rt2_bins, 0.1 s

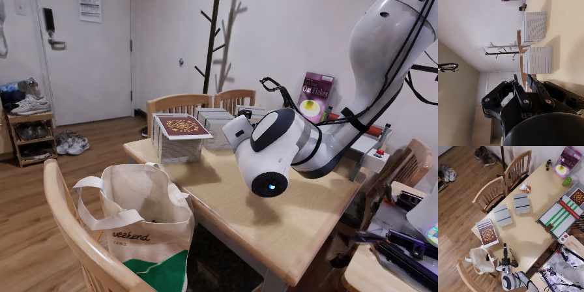R 571 246 200, 77 -64 0, 3 3 -100, 31. Camera 152 821 439, 58 -70 -42, -71 -68 15

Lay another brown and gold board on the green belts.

0 132 138 124 127 129 134 164
